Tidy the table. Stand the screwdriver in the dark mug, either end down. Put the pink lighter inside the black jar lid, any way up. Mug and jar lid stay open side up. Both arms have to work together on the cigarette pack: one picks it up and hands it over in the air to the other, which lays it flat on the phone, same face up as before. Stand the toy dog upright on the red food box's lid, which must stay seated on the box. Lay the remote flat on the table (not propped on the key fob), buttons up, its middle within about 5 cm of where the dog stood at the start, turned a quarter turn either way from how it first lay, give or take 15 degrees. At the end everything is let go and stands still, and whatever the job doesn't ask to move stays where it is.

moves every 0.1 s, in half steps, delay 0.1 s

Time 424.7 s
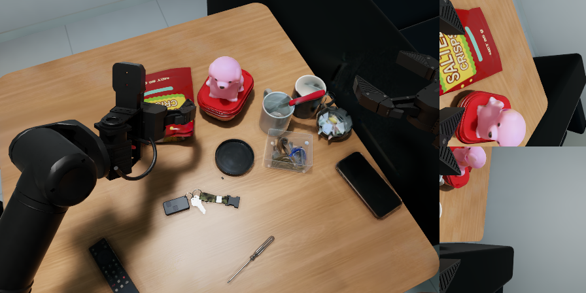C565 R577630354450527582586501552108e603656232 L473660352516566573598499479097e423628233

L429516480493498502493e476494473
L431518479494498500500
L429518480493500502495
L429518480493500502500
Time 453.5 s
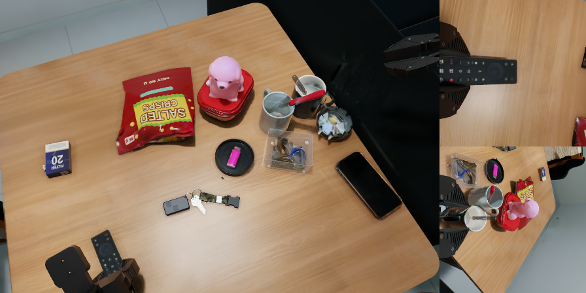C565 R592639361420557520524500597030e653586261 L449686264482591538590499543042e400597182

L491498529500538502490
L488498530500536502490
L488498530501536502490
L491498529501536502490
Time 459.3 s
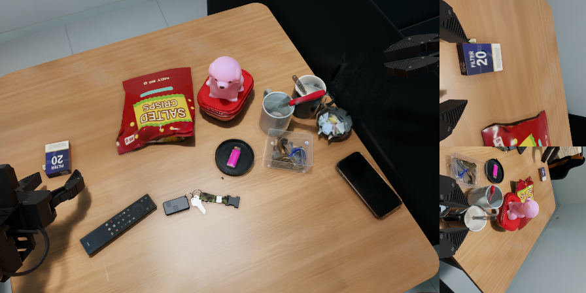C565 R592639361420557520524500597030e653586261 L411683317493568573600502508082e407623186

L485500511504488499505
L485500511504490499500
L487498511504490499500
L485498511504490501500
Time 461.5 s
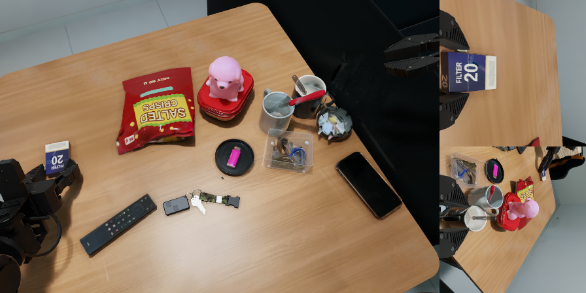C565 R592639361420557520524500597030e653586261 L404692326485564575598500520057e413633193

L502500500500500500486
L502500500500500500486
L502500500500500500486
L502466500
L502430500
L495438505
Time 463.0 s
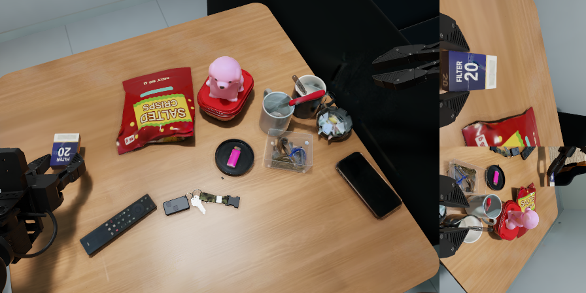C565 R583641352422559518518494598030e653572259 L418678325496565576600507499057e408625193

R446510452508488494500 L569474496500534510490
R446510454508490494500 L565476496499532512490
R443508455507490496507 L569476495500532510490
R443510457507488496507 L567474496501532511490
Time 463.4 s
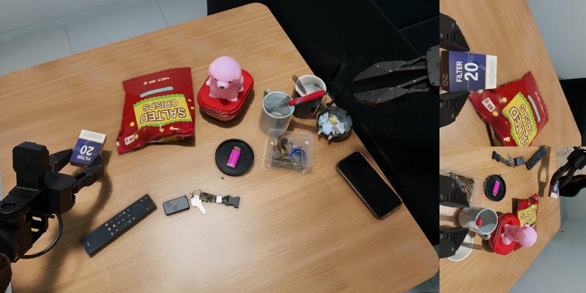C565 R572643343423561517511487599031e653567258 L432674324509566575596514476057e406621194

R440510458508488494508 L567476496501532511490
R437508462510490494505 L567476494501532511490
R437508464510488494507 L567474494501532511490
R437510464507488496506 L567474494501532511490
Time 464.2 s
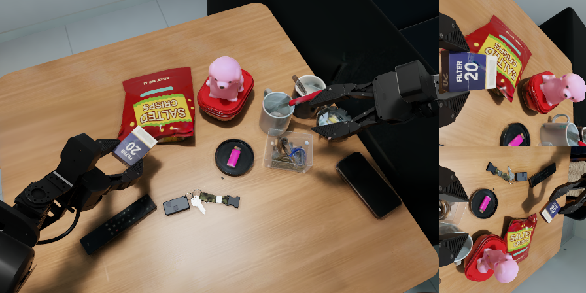C565 R548647330427566514495474597048e652577260 L459665321532567567572528437057e405618202

R428504476509490498511 L573474496504532509490e509510531
R427502478509490498508 L573474496506532510490e511510532
R418490484511492505512 L571476495506532508490
R421490487512490501508 L571476495504532507490
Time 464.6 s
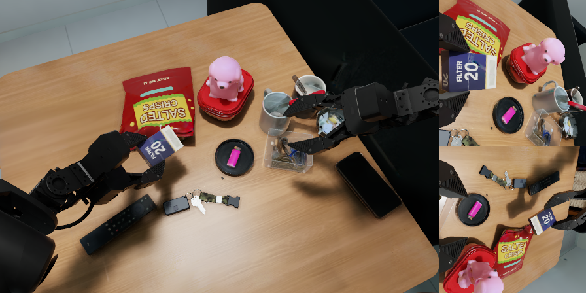C565 R535650326428568514488468594059e650601262 L473661320542568560554535423057e406619208

R424500483509490498512 L571474495504530509490
R423500487511490499509 L571474497506532510490
R449498489506492501506 L544482498505520505490
R457498491504492501510 L535486498503516503490
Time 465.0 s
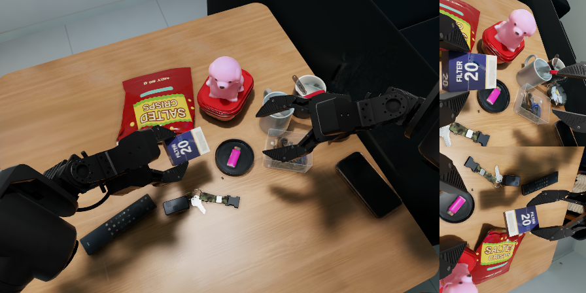C565 R522651323428568513482463591070e642613267 L486657319550569553536539415057e408619215

R457502498507494498508 L538486497505518505490
R454502495504494499507 L544484498505518505490
R470498495 L525490500501510502490
R478500499502498499509 L508494500
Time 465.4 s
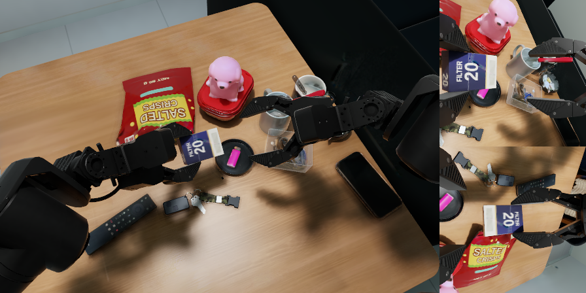C565 R516651323428569513478461589078e637618271 L492654318553569549526542413057e409619219

R477502501504498499508
R474500498502496500506
R480500499502498500500
R483500502502498499500
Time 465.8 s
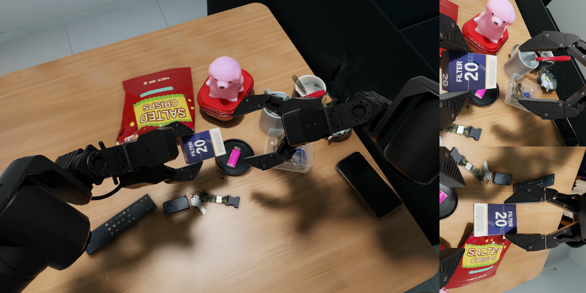C565 R512652323429569513477459588086e634619273 L492654318553569549526542413057e409619220

R484502500
R482500500502498500500
R484500500
R490500500
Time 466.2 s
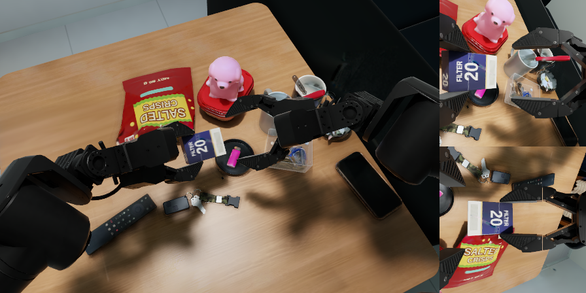C565 R509653323429569513475458588086e631620274 L492654318553569549525542413057e409619220

hold
hold
hold
R485504501
R474510498
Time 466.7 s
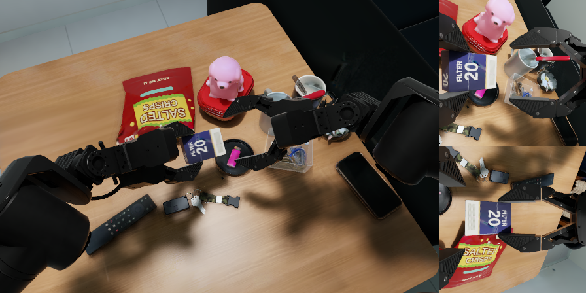C565 R508653323429569513475458587086e630621275 L492654318553569549525542413057e409619220

R474510496
R478508497
R482506500500500498500
R484506498
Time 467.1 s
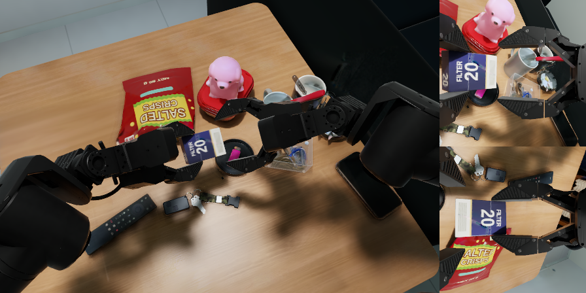C565 R503655322429570513475458587086e626623276 L492654318553569549525542413057e409619220

R484504498
R490504500
R488504499
R488504499
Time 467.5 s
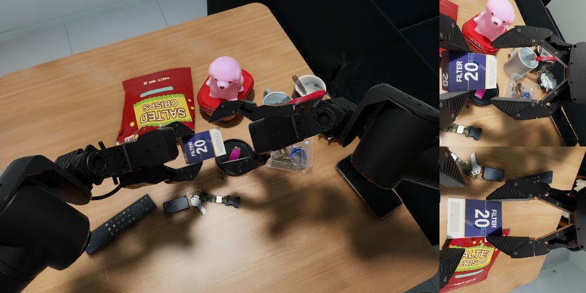C565 R501656322430570513475458587086e624624278 L492654318553569549525542413057e409619220

R490502498
R496500501500498500460
R500500502500500500460
R500500502500500500464
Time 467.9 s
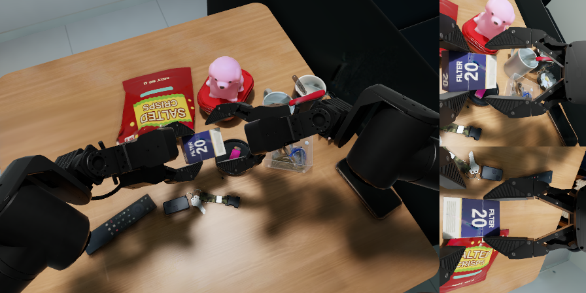C565 R500656322430570513475459587062e623625278 L492654318553569549525542413057e409619220

R500500500500500500482
R499498498502500500487
R499498498502500500487
R498498500500500500487
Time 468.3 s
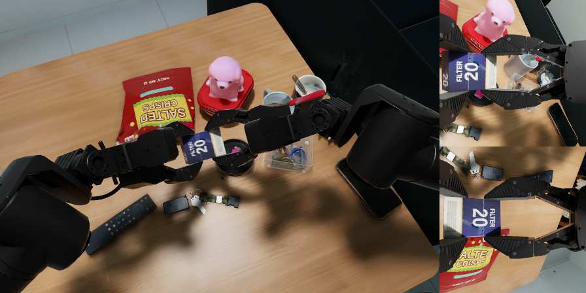C565 R500656322430570513475458587057e623625278 L492654318553569549525542413057e409619220

hold
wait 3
L502500500500500500521
L502500500500500500521
L500500500500500500518
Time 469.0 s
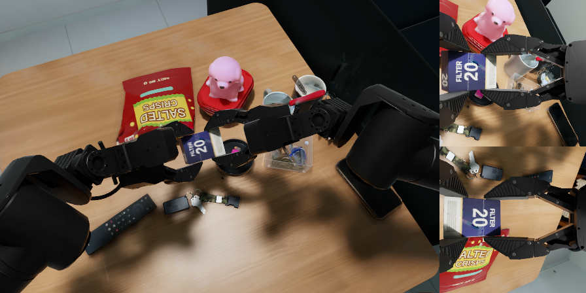C565 R499656322430570513475458587057e623625278 L492654318553569549525542413070e409619220

L500500500500500500508
hold
hold
hold
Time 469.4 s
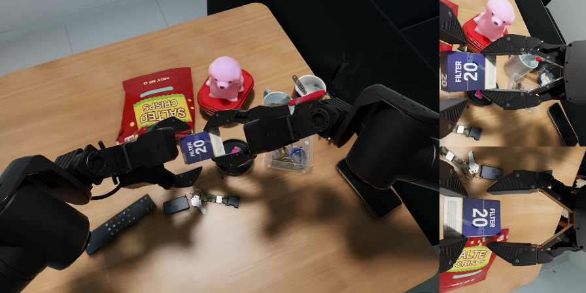C565 R499656322430570513475458587057e624625277 L492654318553569549525542413077e409618219

hold
R520504503 L489492493
R537508507498504500490 L477482484
R560512507496514499490 L460470478
R568512498494520499490 L455466472
R574514492493524496490 L450466471
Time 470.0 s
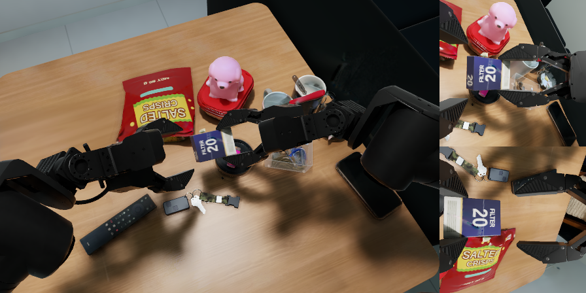C565 R509658322431570516482461590057e630623273 L486649314553569549526542413077e406614214

R573514489491526496490 L450470471
R571512487491526496490 L447472472
R573512489491528496490 L447474472
R573512487490528498490e529508451 L447474472
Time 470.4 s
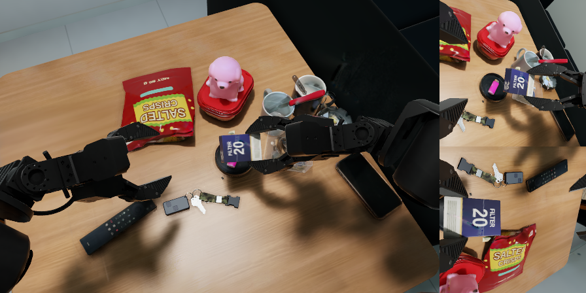C565 R524660320437574524499468595057e638622266 L476643308553569549525542413077e401607204

R571512487490528498490e526512447 L448474470
R571514487490528498490 L467484484
R569512486490526500490 L487498495
R571514487490528500490 L499502498
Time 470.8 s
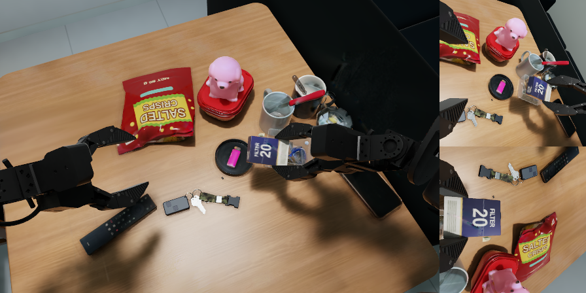C565 R538662318443576531517474595057e642624256 L469639305553569549525542413077e399602198

R571514487490528500490
R570512484490528500490
R571512487490528500490
R569512486490528500490
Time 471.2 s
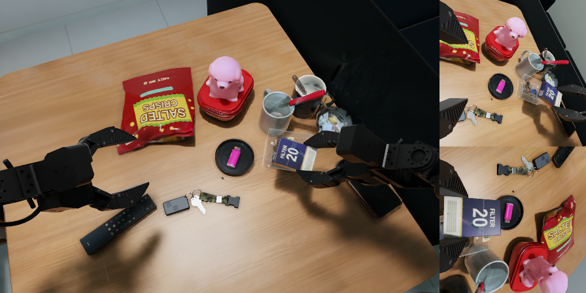C565 R552665316450579536535481592057e644627245 L469639305553569549525542413077e399602198

R571512487490528500490e507508446
R571510489491528502490e507504446
R576510492492528500490
R573514487489528501490
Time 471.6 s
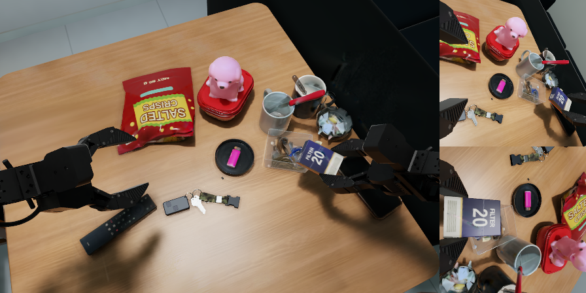C565 R567667313458582539552487584057e644630234 L469639305553569549525542413077e399602198

R571512487489528501490
R573512487489528501490
R571510487491528502490e505492454
R577514488491530502490
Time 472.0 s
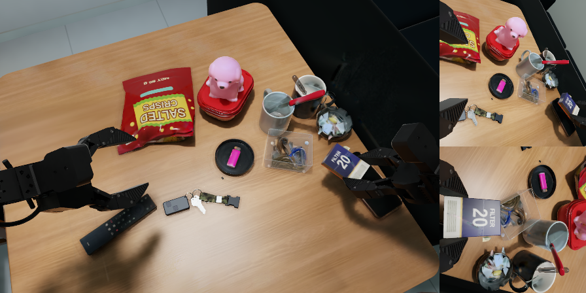C565 R580670310463584541567494574057e643632225 L469639305553569549525542413077e399602198

R579516491489530501490
R573526489489528501490
R572532491491526502490
R543522492496514501490
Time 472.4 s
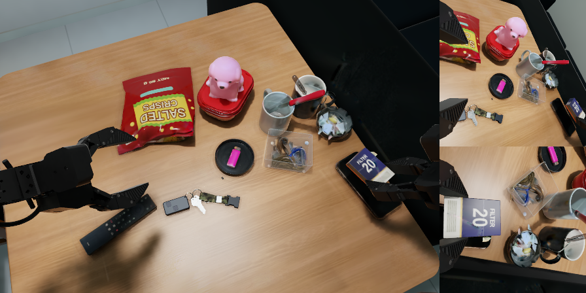C565 R594674309470586542580499560057e644630217 L469639305553569549525542413077e399602198

R520532493496506499490
R509542498
R508550494496502501490e526456478
R506530491e528456488
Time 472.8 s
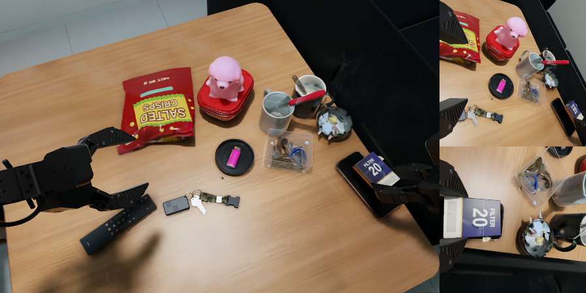C565 R596680309470586542582500557057e645627212 L469639305553569549525542413077e399602198

R509528490
R505524497
R503526497
R503522497e511482499
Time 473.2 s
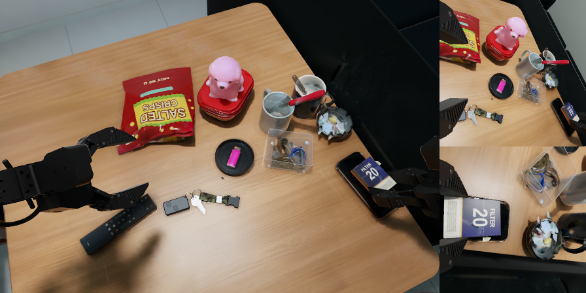C565 R597685308471586541582501557057e648622210 L469639305553569549525542413077e399602198

R502518499e511482499
R503518495
R503518497
R502518499
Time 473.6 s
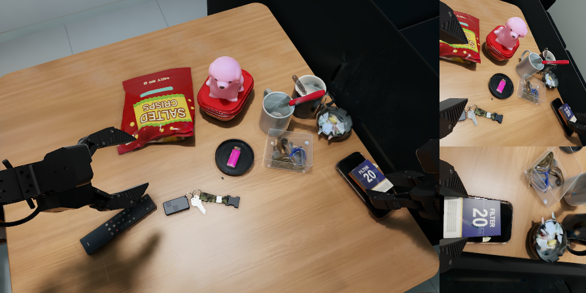C565 R597688308471586541582501557057e649620210 L469639305553569549525542413077e399602198

R502512499
R500504498
hold
hold
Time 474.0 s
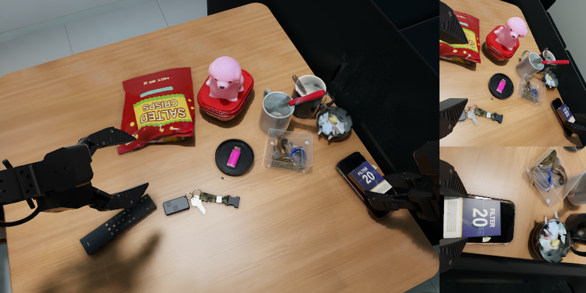C565 R597689308471586541582501557057e649620210 L469639305553569549525542413077e399602198

R502502500500500498522
R502502500500500498522
R502500500500500500519
R502500500500500500508
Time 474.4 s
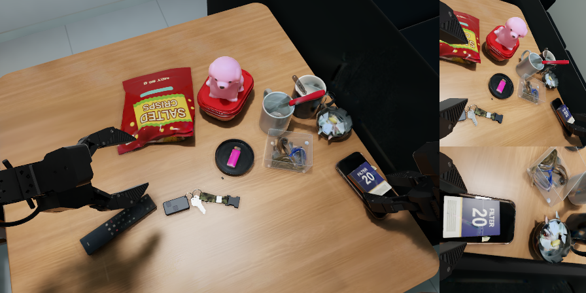C565 R597690308471587541582501557076e649620210 L469639305553569549525542413077e399602198

hold
hold
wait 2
R500482500
R500466500
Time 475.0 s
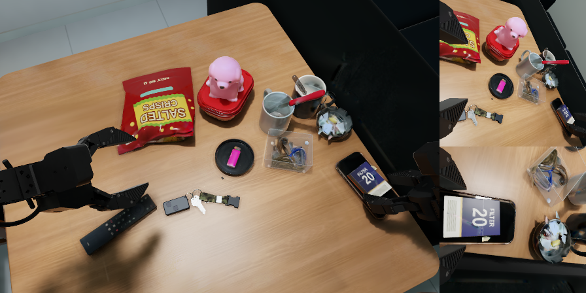C565 R597689307471587540582501557078e649620210 L469639305553569549525542413077e399602198

R499444504
R499434504
R500428508
R500428508e514486526
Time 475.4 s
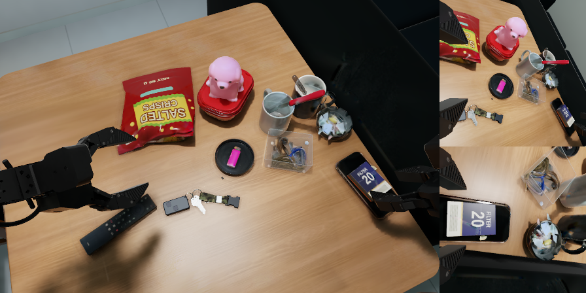C565 R597678307471587539582501557078e649621213 L469639305553569549525542413077e399602198

R501454511e517478516
R509486506
hold
hold
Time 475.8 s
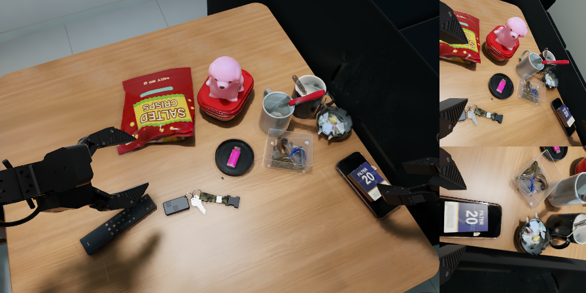C565 R597672308471587541582500557078e651619215 L469639305553569549525542413077e399602198

hold
hold
hold
hold
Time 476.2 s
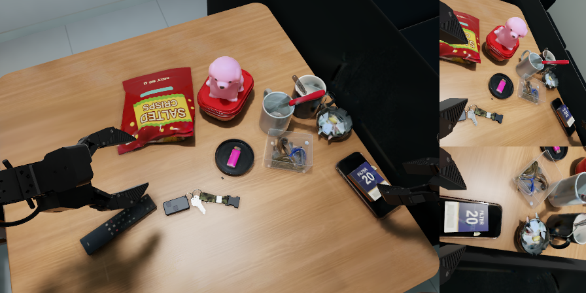C565 R597672308471587541582500557078e651619215 L469639305553569549525542413077e399602198

hold
hold
hold
hold
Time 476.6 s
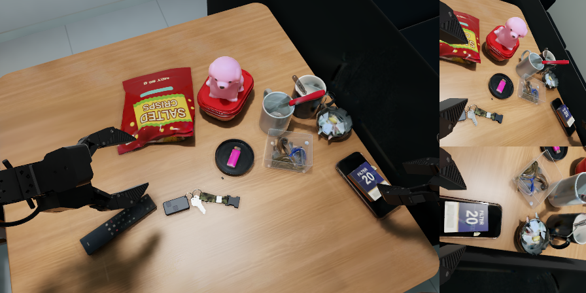C565 R597672308471587541582500557078e651619215 L469639305553569549525542413077e399602198

hold
hold
hold
hold
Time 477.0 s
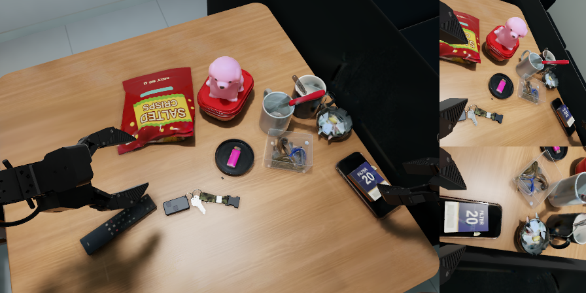C565 R597672308471587541582500557078e651619215 L469639305553569549525542413077e399602198

done
